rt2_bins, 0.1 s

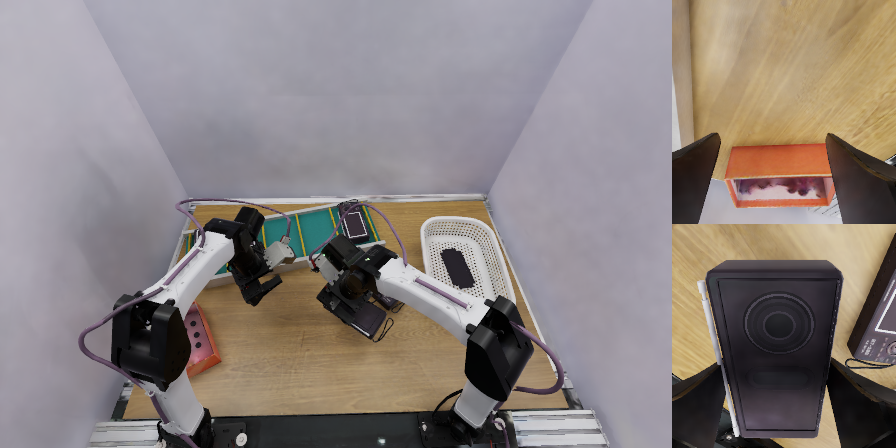R 264 -61 126, 19 24 -95, 78 -63 0, 76. L 336 206 119, 6 -15 -99, -89 -46 2, 86. Camera -66 -8 887, 62 -3 -78, -5 -100 -1

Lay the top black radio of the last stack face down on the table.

0 111 139 125 127 129 142 77 128 128 128 128 128 128 0
